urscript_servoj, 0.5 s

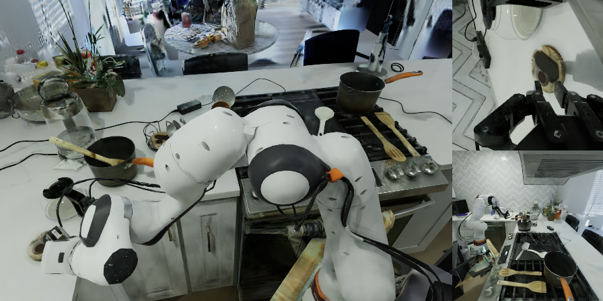R joints 29 23 8 -110 -115 153 39, 627 421 65, 86 15 -49, -49 -5 -87, 26. Camera 0 452 769, 49 -58 -65, -77 -64 0
servoj([0.5056, 0.4059, 0.1399, -1.9143, -1.9996, 2.6669, 0.6790])
rq_move(180)

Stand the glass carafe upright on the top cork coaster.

servoj([0.4427, 0.2412, 0.1594, -1.9883, -1.3443, 2.6739, 0.5214])
rq_move(179)
